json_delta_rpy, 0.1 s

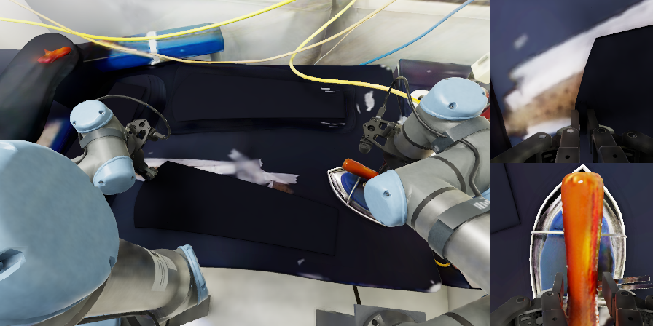R 375 -276 107, -1 -1 -100, 91 -42 0, 38. L 364 379 22, 0 0 -100, -37 -93 0, 9. Camera 72 1 758, 44 10 -89, 11 -99 -6

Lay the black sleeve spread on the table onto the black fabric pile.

{"right": {"grip": 0.71}, "left": {"grip": 0.00}}
